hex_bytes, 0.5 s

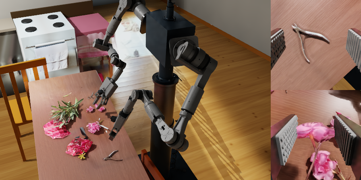R -255 1184 1553, -55 81 -20, -55 -17 81, 39. L -114 1103 1186, -35 92 15, 40 0 92, 65. Base. Camera 1261, 0 56 83, 100 0 0

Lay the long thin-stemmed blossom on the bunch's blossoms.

8AA6C781090379D6097F38008008008008008002D28008007FD
